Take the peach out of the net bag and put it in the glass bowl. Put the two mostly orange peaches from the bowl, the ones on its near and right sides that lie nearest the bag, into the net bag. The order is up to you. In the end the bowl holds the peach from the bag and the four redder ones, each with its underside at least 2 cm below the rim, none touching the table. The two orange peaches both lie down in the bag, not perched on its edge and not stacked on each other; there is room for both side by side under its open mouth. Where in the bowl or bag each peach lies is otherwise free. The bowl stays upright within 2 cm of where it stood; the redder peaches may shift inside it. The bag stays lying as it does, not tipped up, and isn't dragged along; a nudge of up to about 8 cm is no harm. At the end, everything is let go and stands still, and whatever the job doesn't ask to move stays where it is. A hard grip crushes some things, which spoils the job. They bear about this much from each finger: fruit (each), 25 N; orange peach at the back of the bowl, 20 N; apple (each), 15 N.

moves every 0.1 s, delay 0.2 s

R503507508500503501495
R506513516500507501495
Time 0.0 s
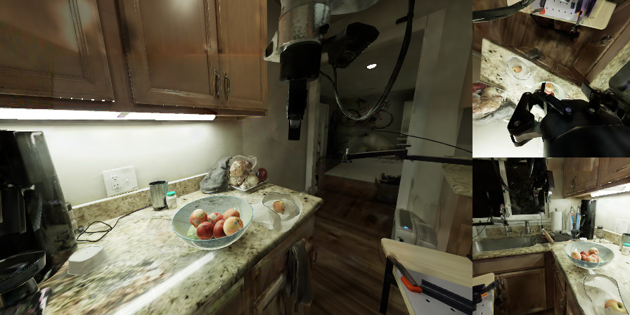C510 R531511336499600508464507407088e642442280

R512525530501513503500
R516535541501518504500
R521545553502523505500
R525552560502526505500
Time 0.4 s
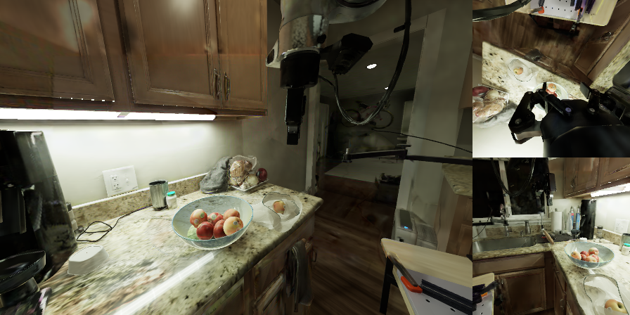C510 R533515341498600508455506411083e641442279

R528556564503528505500
R528557565503529505500
R528557565503530506500
R527557565503530506500
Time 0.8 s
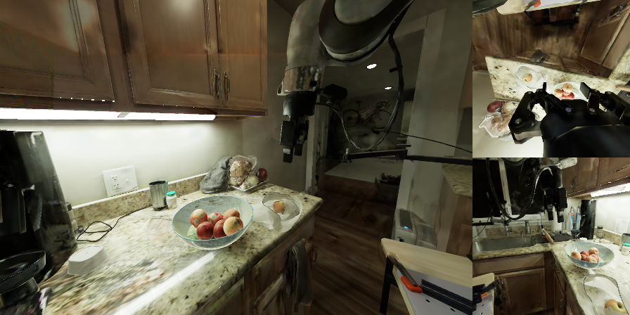C510 R540531360494599510433504426083e637441281

R526558564502530505500
R525559563502530505500
R520560557502528504500
R515561551502526504500
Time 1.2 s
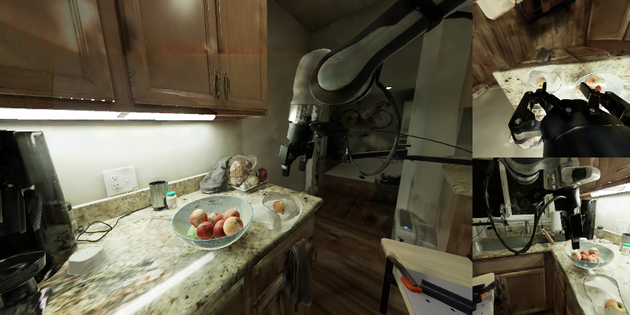C510 R548547379491599514413499450083e628439288

R509557539502523503500
R504553531501520503500
R501543521501514502500
R499534516501510501500
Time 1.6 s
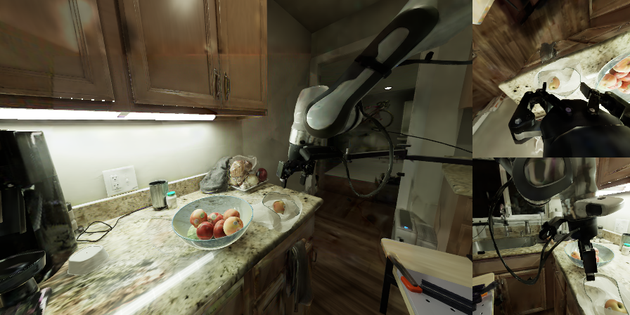C510 R551564392490598517404495472083e617438299

R499520512501506500500
R499509509501504500500
R500501508
R501498506
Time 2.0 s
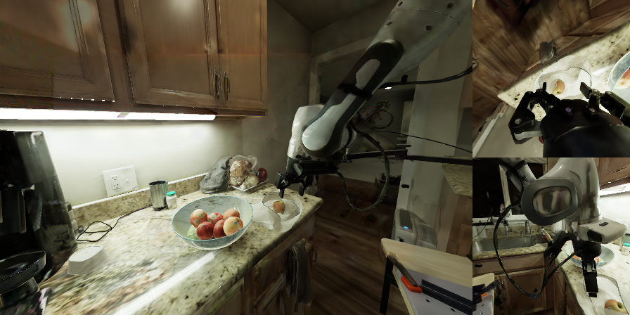C510 R551574394491598518402495479083e610439307

R502497505
R502498504
R502499503
R502499502
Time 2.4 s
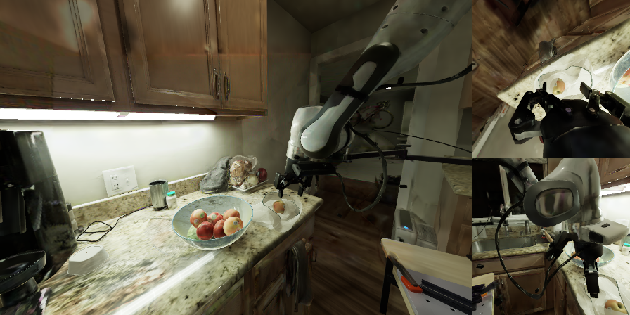C510 R550573395491598518402495480083e610440308

hold
hold
hold
hold
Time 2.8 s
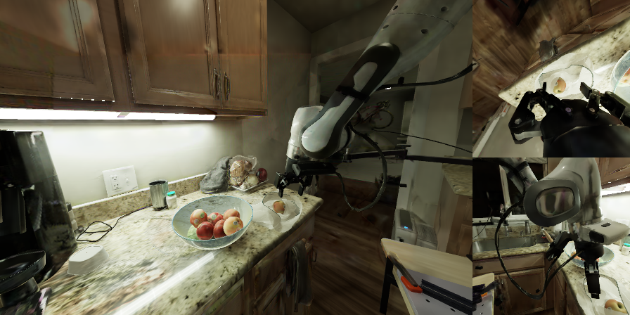C510 R551573396491598519402495481083e609440308

hold
R498507505
R496513511
R494523519
R492532526
R490538530
R489542532
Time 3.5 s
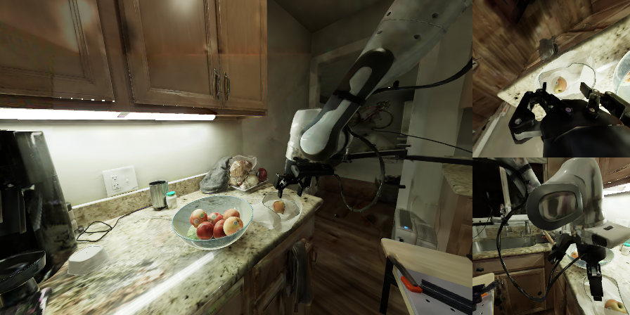C510 R550576399491598520402495481083e606441312

R488544532
R488544531
R488540527
R488537523
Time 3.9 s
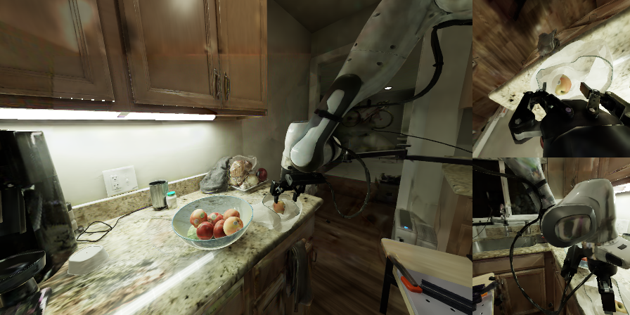C510 R548587408492598520402496482083e598446323

R489529517
R490522513
R492514507
R493508503
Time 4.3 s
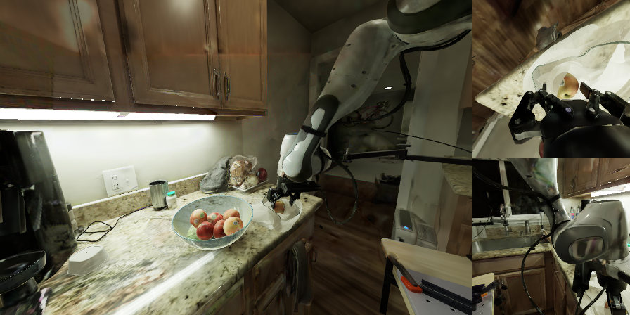C510 R547596414493598520402496482083e593452331

R494504500499498501477
R495503499499498501477
R495502498499498501480
R496503498499498501490
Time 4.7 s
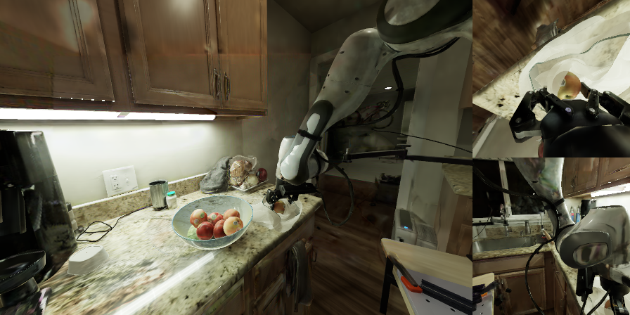C510 R546597415492598520402496481070e591454333

R498503498
R499503498
R499503498
R499503498
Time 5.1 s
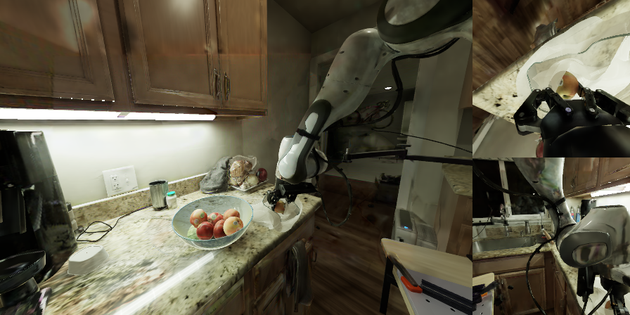C510 R545597415491598519402495480061e591454333

R499502499
R500502499
hold
R501494495
R503487491
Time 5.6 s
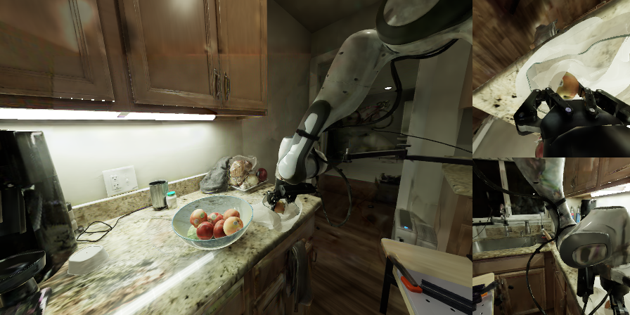C510 R545598415491598519402495480061e592453332

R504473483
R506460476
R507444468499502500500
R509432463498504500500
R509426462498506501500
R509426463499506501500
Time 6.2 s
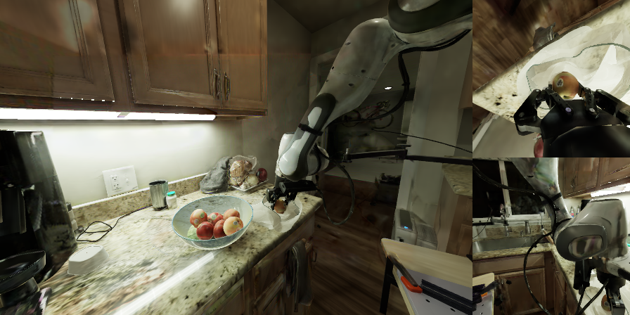C510 R543590410490598518402494479061e595449326

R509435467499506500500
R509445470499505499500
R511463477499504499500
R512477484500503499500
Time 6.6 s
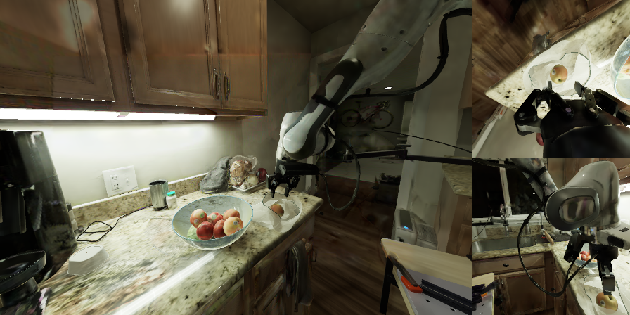C510 R542572402489598517402492483060e603442315

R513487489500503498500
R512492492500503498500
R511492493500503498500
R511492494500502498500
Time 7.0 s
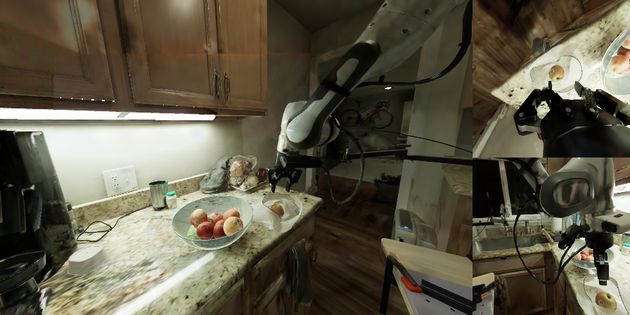C510 R542569400489598517402491484060e607440310

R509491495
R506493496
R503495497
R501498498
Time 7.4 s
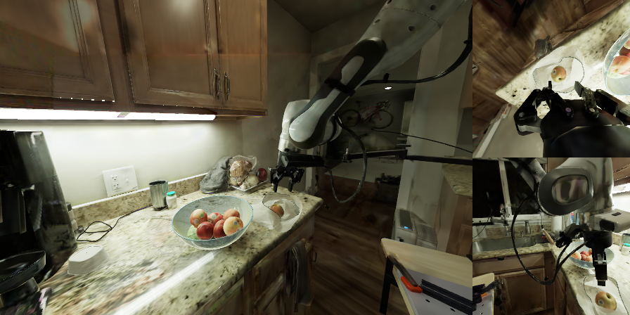C510 R544567399491598517401493486060e608440308

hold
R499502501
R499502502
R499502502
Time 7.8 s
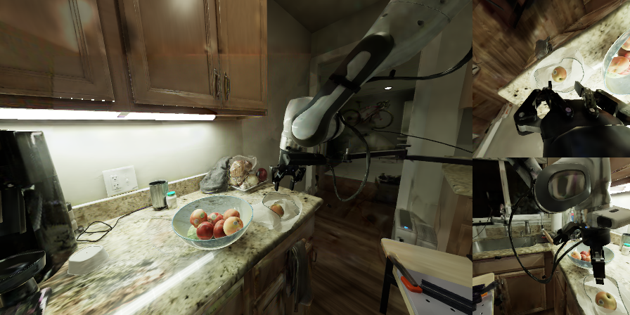C510 R545566398491598517401493486060e610439307

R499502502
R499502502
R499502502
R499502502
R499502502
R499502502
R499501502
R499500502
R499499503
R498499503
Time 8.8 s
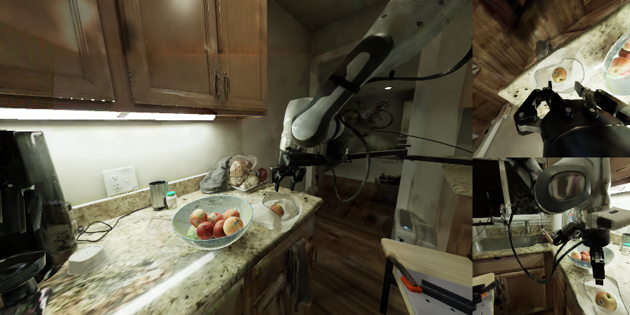C510 R545567398491598517401493486060e610439307

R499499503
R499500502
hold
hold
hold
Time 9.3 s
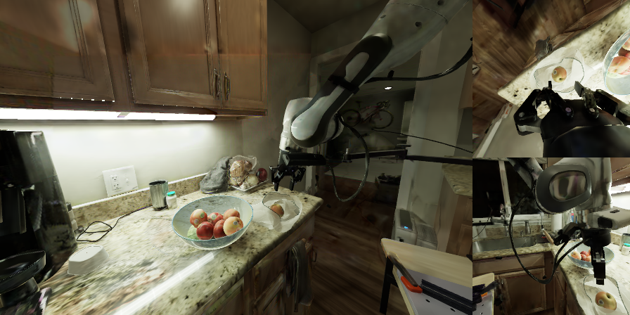C510 R545567399491598517401493486060e609440308

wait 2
R499509501500499500523
R497519501501499500523
R495532502501498500520
R493543502501497499511
R492550502501496499500
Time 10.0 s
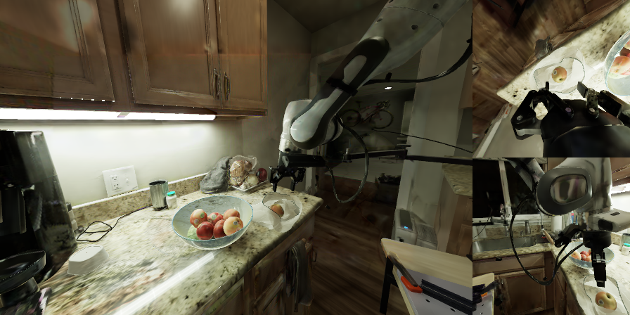C510 R544570399491598518401493486081e607441310

R491552503502495499500
R490550509501495499500
R490547515501496499500
R489540519
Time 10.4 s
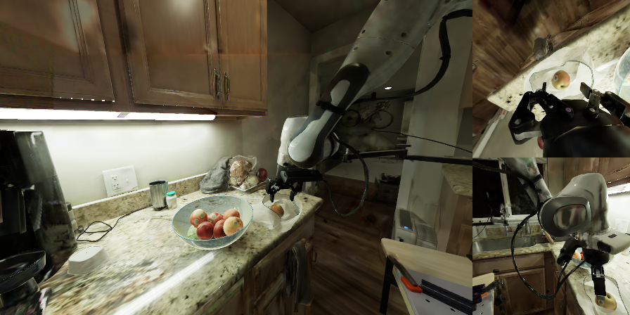C510 R543584400491598519402494482084e599445318

R488535522
R490527519
R492521515
R493512509
